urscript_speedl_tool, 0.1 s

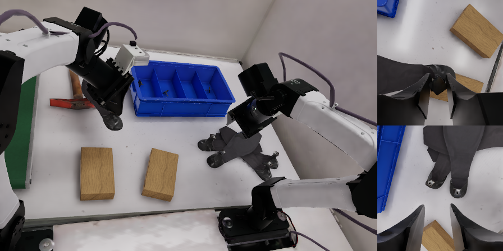R 320 564 592, 18 83 52, 65 29 -70, 36. L -13 545 554, 67 69 27, 52 -19 -83, 21. Camera 715, 22 69 69, 95 -30 0

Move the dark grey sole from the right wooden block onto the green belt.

speedl(in_tool([-0.080, 0.042, 0.083, -0.04, 0.01, -0.04]), a=5) # right
rq_move(149) # right
speedl(in_tool([-0.012, -0.135, -0.045, 0.35, 0.08, -0.33]), a=5) # left
rq_move(255) # left
